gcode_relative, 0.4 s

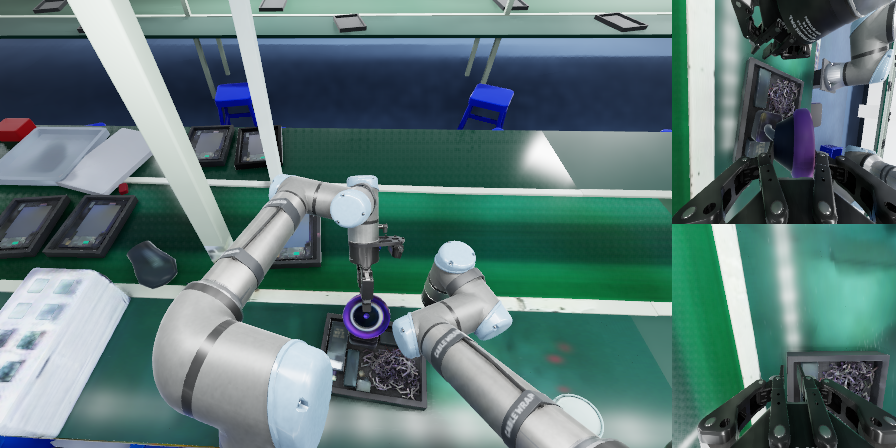R 458 -223 91, 0 0 -100, -99 12 0, 23. L 448 -45 195, -61 -5 -79, -79 -7 61, 52. Camera 64 0 965, 64 4 -76, 4 -100 -2

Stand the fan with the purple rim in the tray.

T1 G91 G1 X0.0 Y0.2 Z0.0 A0.0 B0.0 C0.2 S22.4
T2 G91 G1 X4.0 Y1.3 Z-1.9 A0.0 B0.0 C0.4 S12.1
